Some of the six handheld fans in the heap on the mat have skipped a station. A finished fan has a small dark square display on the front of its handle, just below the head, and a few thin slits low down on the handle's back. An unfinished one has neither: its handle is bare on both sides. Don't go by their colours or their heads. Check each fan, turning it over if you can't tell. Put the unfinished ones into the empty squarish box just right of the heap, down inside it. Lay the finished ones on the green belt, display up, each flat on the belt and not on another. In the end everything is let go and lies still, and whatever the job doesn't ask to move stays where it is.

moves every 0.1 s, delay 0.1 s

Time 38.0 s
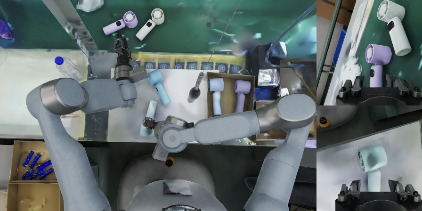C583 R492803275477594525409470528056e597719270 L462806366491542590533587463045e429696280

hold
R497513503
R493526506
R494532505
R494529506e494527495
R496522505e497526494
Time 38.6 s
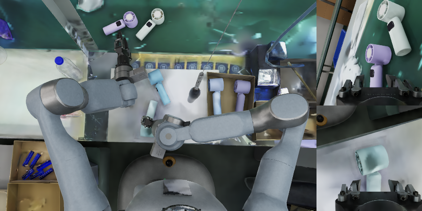C583 R489812278476594526409469527056e595723271 L462806366491542590533587463045e429696279

R497517501
R498508501499501500460
R499503499500501500460
R500501498500500500460
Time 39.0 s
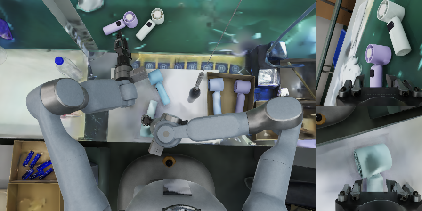C583 R488817279477594526409470528039e594729269 L462806366491542590533587463045e429696279

R500501497499500500469
R500501497499500500469
R500501498499500500469
R500493499
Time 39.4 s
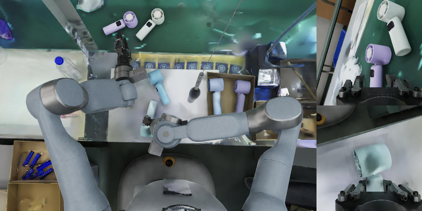C583 R488817279477594526409470529032e594729269 L462806366491542590533587463045e429696279

R501485499
R500472501e504495500
R499465502e504492501
R497471502
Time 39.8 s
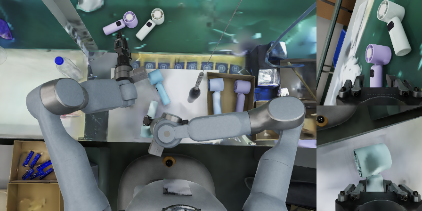C583 R489810278478594525409471529032e595727269 L462806366491542590533587463045e429696279

R498479502
R500489502
R500494502
R501498501
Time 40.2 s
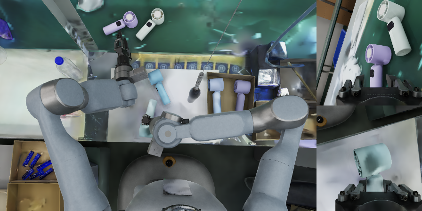C583 R488804278477594525409470529032e595725270 L462806366491542590533587463045e429696279

R500498501
R500498502
R500498502
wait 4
R509498493499496500490
R518495486497493500490
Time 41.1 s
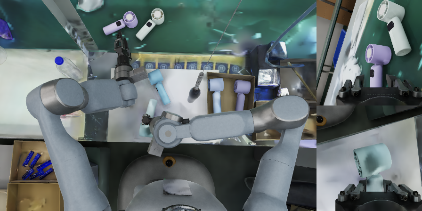C583 R489803278477594525409470528032e597724269 L462806366491542590533587463045e429696279

R535490474495487501490
R546486466493483502490
R557486466493483502490
R557485470494483502490
